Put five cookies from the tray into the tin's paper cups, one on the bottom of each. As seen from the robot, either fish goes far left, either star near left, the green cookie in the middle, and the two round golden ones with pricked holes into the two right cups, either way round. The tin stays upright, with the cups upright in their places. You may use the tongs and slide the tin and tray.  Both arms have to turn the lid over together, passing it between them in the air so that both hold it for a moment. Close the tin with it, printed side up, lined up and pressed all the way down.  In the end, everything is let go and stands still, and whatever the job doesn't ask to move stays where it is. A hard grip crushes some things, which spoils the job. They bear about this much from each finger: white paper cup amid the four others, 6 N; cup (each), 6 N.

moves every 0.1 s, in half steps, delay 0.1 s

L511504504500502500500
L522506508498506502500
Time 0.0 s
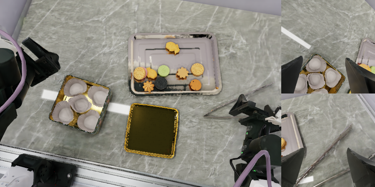C576 R590663284537518591592509461083 L428639309489556582588468534083

L546514517499512504500
L567518527497518507500
L579516535502520508500
L580508543506518509500
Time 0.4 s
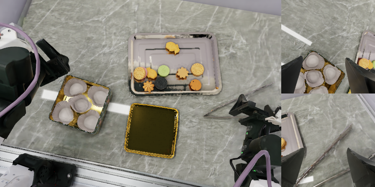C576 R590663284537518591592509461083 L435644309494561579591472529083

L582494548510518508500
L560478545513512505500
L562470551515512505500
L566468554517514505500
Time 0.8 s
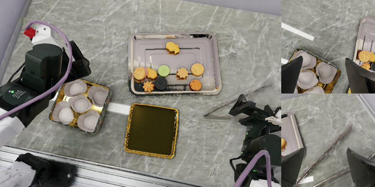C576 R590663284537518591592509461083 L447652312500566575595477520083

L581474557516518507500
L567474549515516505500
L567476549513516505500
L572474550515518505500
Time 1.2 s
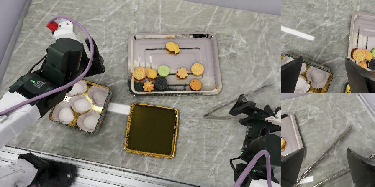C576 R590663284537518591592509461083 L457655316505566575598480511083

L589476555513522505500
L575476548513518503500
L575478546511518504500
L577478547511520504500
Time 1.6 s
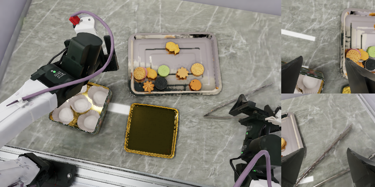C576 R590663284537518591592509461083 L467657320510567573599484501083

L595482552511524504500
L580484543511522502500
L581486538509524502500
L584484540509524502500
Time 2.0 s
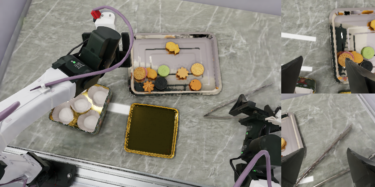C576 R590663284537518591592509461083 L477660325514568572599488492083

L600482547509528502500
L583484538507524503500
L580492532505524503492
L580494532505524505492
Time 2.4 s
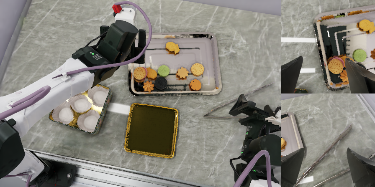C576 R590663284537518591592509461083 L489662330520569570598491481082

L594496538503528505494
L579496526503524505500
L576500523501524506500
L576500523500524508500
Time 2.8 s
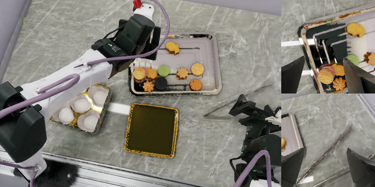C576 R590663284537518591592509461083 L500665334525570567596493471075

L590500532502528508500
L577498525501524506500
L571512516500524508500
L569516516498524509500
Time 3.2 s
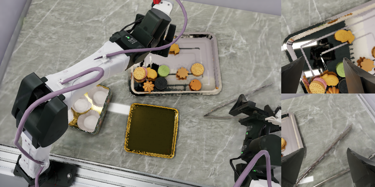C576 R590663284537518591592509462083 L512668339530571564592496462075

L579514524500526508500
L561510516499520506500
L546516507499518506500
L537514502499516506500
